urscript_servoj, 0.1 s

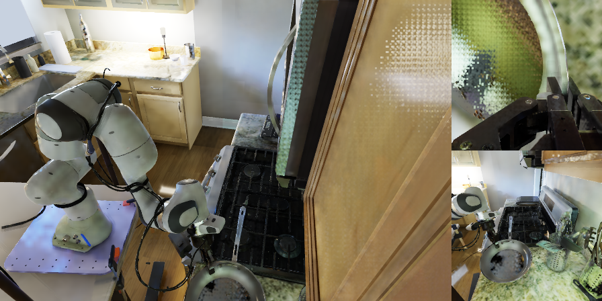R joints -14 19 -6 -138 -78 165 27, 487 -173 84, 20 -39 -90, -44 78 -44, 9. Camera 545 -633 1000, 0 78 -63, 100 1 0
servoj([-0.2473, 0.3376, -0.0982, -2.4095, -1.3641, 2.8834, 0.4680])
rq_move(229)

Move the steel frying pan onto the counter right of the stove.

servoj([-0.2624, 0.4055, -0.1409, -2.3618, -1.4825, 2.9338, 0.5656])
rq_move(254)
